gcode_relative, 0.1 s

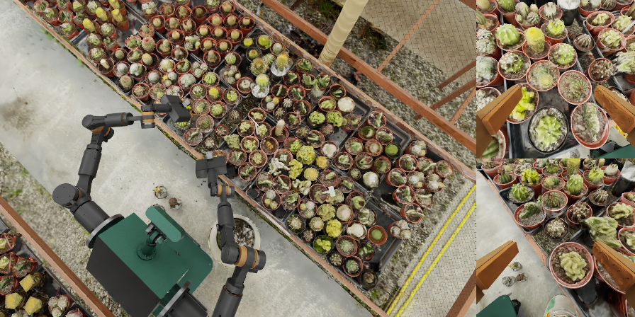R 532 139 876, 46 58 -67, 78 -63 -1, 72. L 644 375 898, 60 -17 -78, -27 -96 1, 72. Camera 365 -195 2204, 18 16 -97, 66 -75 0

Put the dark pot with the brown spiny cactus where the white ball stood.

M2
